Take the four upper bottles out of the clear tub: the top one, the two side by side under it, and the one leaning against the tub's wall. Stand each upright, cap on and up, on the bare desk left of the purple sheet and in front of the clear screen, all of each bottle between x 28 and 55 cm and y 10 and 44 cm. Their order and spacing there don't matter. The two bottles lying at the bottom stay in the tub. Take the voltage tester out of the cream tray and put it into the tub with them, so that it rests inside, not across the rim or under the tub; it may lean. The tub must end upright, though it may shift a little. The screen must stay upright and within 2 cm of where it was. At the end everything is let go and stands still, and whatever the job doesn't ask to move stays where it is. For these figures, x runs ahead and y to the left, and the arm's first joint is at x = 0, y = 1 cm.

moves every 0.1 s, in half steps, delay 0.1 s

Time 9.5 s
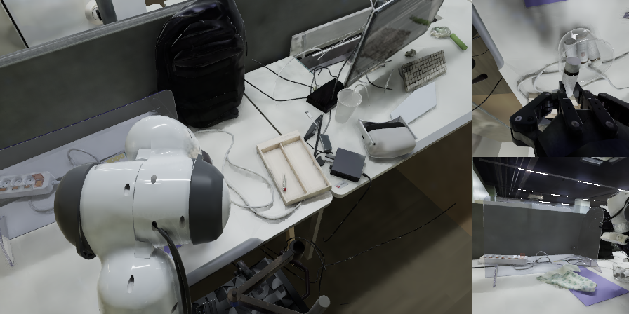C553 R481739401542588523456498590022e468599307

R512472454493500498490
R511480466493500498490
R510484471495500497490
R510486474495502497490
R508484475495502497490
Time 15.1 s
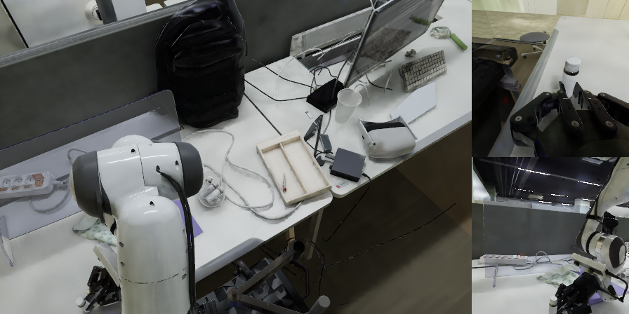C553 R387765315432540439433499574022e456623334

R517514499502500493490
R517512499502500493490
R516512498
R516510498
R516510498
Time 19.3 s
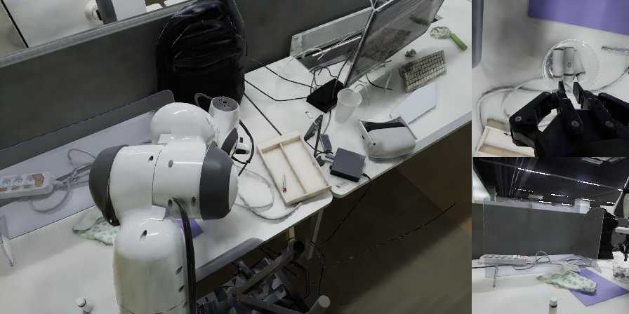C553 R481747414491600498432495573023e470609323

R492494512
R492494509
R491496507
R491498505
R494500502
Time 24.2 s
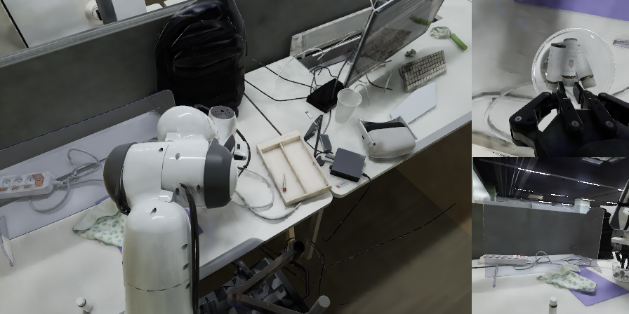C553 R480761417492600495433498574023e470619332

R498498497500498500477
R498498497500498500477
R499500496500498500479
R499500496500498500480
R499500496500498500480
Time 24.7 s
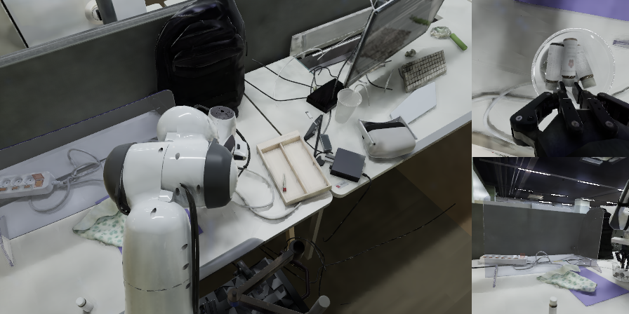C553 R480762417492600495432498574020e470619332

R499500496
R501496494
R501490494
R503478495
R505466493
R508442494
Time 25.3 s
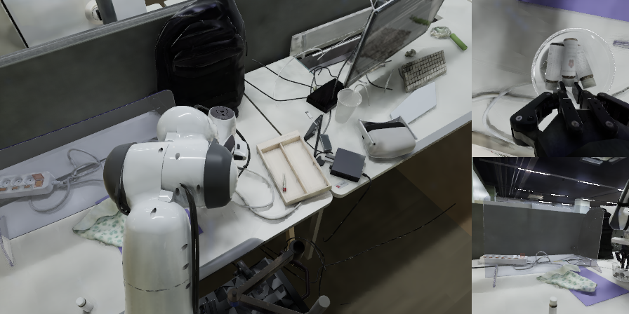C553 R480761417492600495432498573020e470619332

R511420494
R514394489
R518378481
R525378454
R529386431493500498490
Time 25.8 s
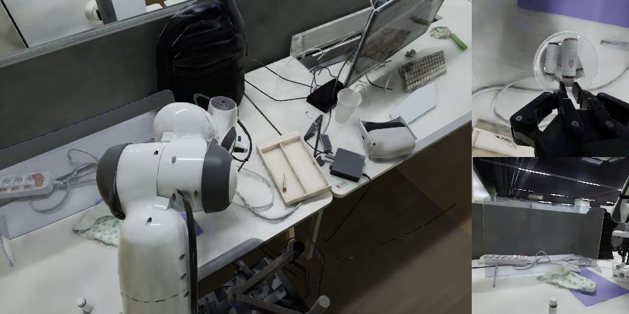C553 R481750418491600497432496573020e470613327

R533400410493500498490
R534412399493498498490
R527432415495498497490
R522448434495498497490
R513464456495498497490
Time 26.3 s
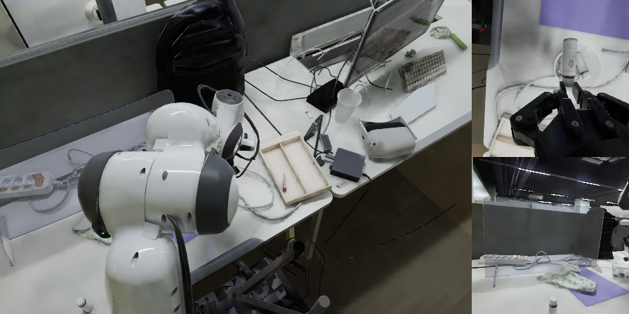C553 R485736407491600497433496574020e471603314

R512476473495498497490
R512482480495498497490
R514484486
R514482489
R514482492
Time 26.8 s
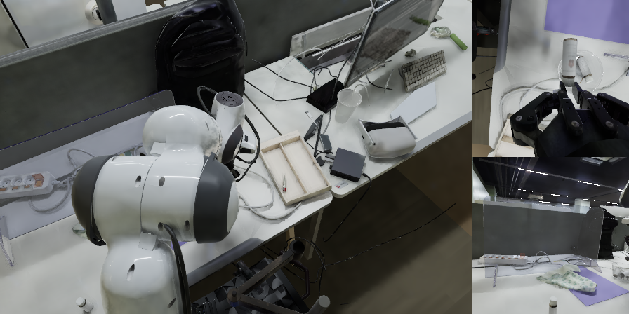C553 R485735404491600496432496573020e471601311

R511482491
R506486495
R503490498
hold
hold
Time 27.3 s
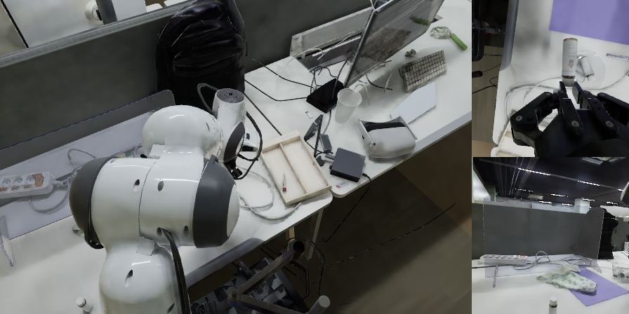C553 R486732403492600495431498573020e471600309

R498504504
R498504504
R498504504
R498504504
R498504504
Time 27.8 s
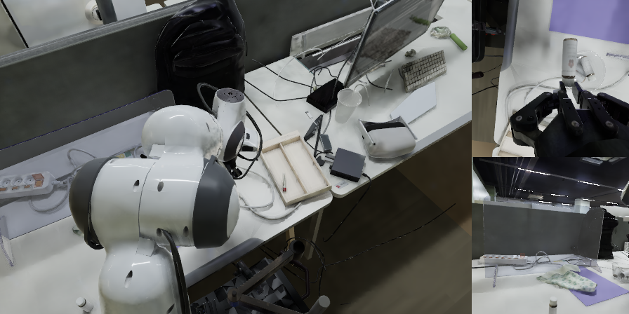C553 R486732402492600495432499573020e471600309

R498504504
R500504503
R501504504
R502504503
R502504503
R502502503
R501502504
R501500504
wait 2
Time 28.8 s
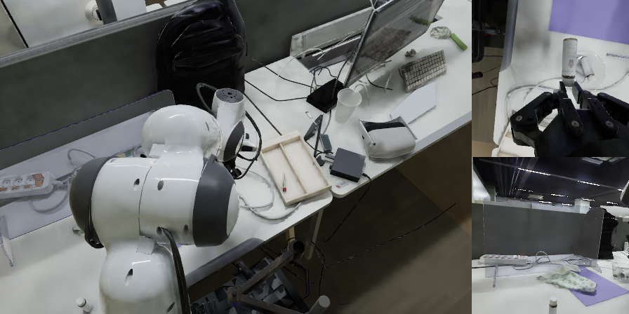C553 R486732403492600494432499573020e470600310

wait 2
R489500496503500498490
R477500493505502493490
R441498483512502486490
R409496473518502478490
R363490453529502469490
R337482440534502465490
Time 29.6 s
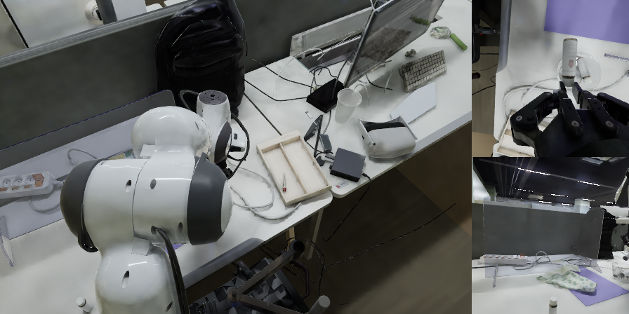C553 R479733404501600498432502574020e467599308

R366478441528502475490
R369476435528502478490
R413478449523502484490
R399480450527504479490
R415484458523502484490
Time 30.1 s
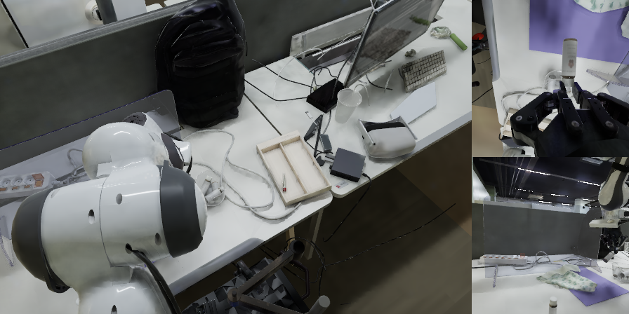C553 R454732397522597513434505575020e460595299

R379486448527502476490
R351484435531502468490
R329484414534504460490
R317484405539504456490
R322488396539504456490
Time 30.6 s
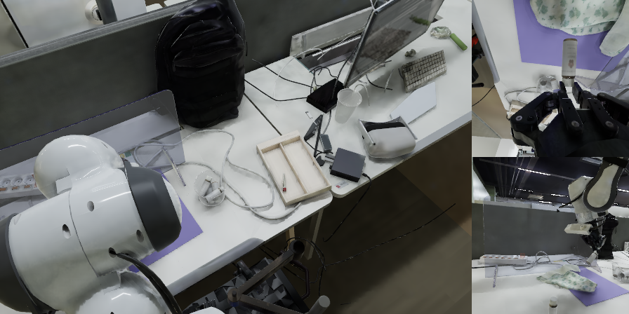C553 R429730387541586530435504576020e452595295

R331498391539504456490
R341510384538504454490
R344520379537504453490
R345526376537504453490
R343530374535504451490
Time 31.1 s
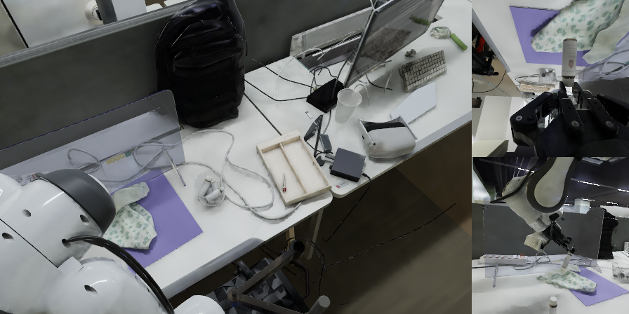C553 R397727364563560549437501578020e432602293

R353534380532506454490
R362540382528508458490
R391554402521512465490
R414564421513512472490e379652458
R447578450507512479490e411628466
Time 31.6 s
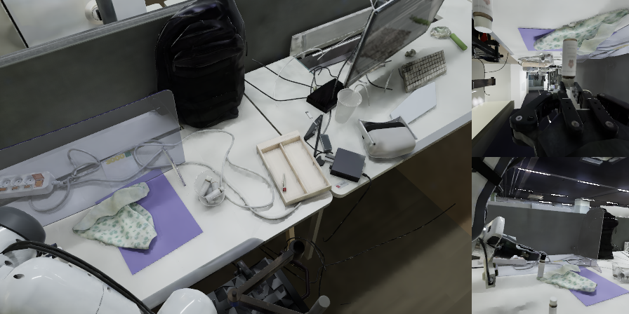C553 R371731343573530561436499577020e404624290

R472584471502512486490
R489580483498510491490
R498572488496510495490
R504554489495510497490e479546486
R503540488493508498490e484530480
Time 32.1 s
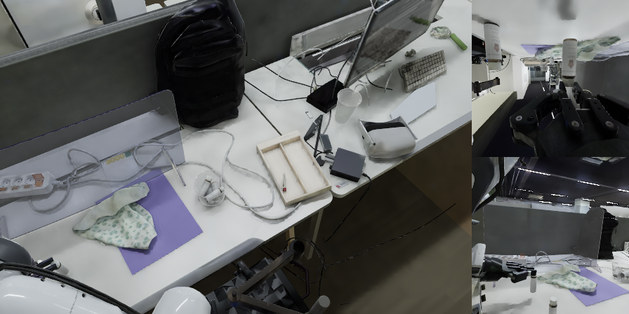C553 R366745340576522561437498578020e393641286

R500530484492506499490
R496528483490504500490
R498528481487504500490
R500528484487504500490
R503530488487504500490e493510478
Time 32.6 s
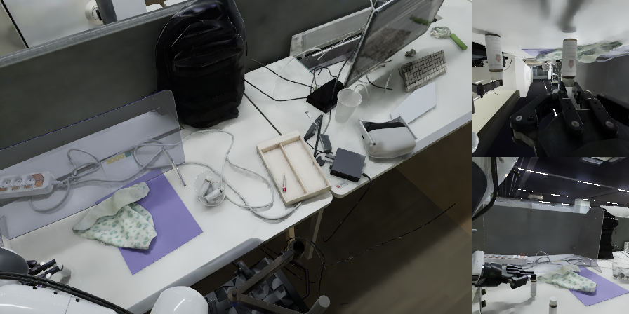C553 R366748339577520560439497579020e391646284

R501530489487504500490e492510473
R500524487489502499490
R499520486489502499490
R499518486486502498490
R501516489486502498490
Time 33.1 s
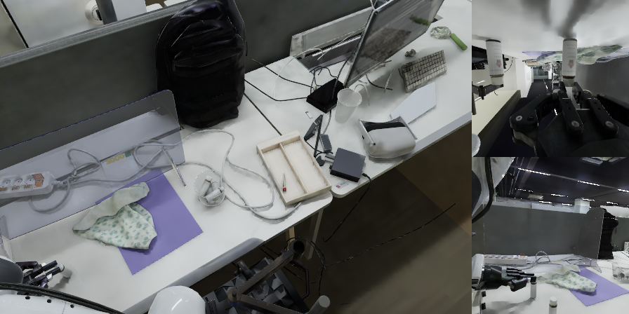C553 R366750339577520560439496579020e390647281

R503516490486502498490
R504516489486502498490
R503512490489502499490
R501510492493502501490
R501510492
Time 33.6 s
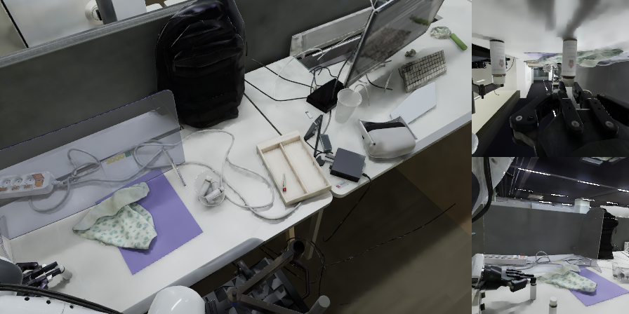C553 R366751339578522559440500580020e390647280

R502510493
R501508494
R501508494
R500506497497500502534
R500504500497500502534
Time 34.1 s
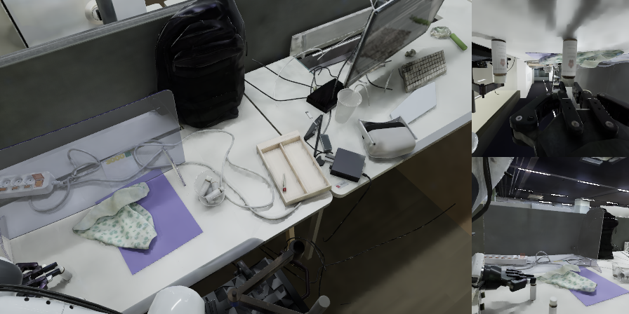C553 R366751339578522558440501580020e390647280

R500502500497500502534
R502494503500500500525
R504478505502500499516e502486480
R502464503502500499507e504478476
R498426501
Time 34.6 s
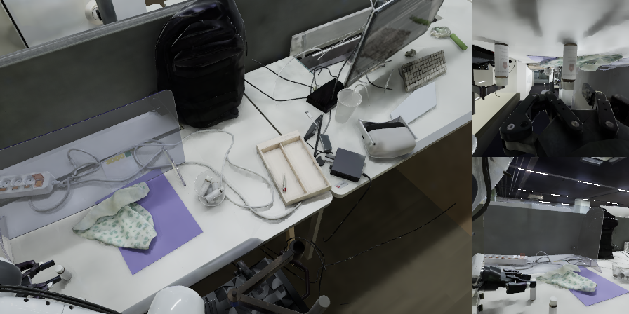C553 R366752338578524557441503580054e390646280

R495390497
R509368505498496504500
R532356518495496507500
R574378548486492514500
R605408574481486521500
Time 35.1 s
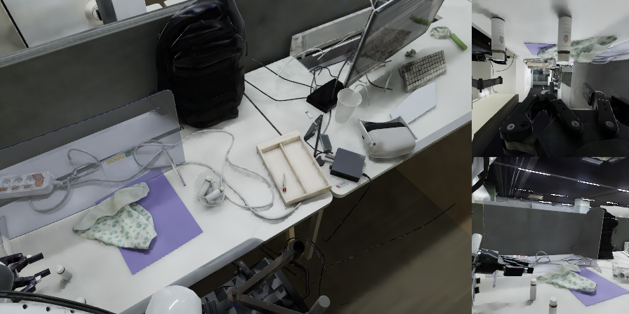C553 R363738339577528558439502580054e394636277

R644442607471480531500e654310539
R673460628465476536500e684312545
R693470633461472541500
R699472625458472544500
R699476612457470545476
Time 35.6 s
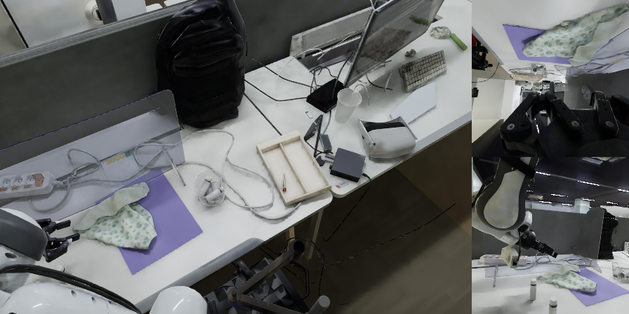C553 R387731366560556557430503571054e419609285

R692476603455470546476
R686482589458468546478
R682486580461466547488
R680494569465464546500
R664502551467466542500
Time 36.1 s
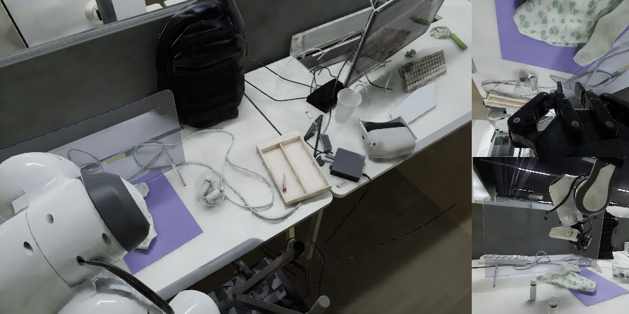C553 R417730388533582546419499559029e446596292

R623502530478474530500
R586508511480478523500
R566510506482480519500
R547512498487484513500
R551512503489486512500
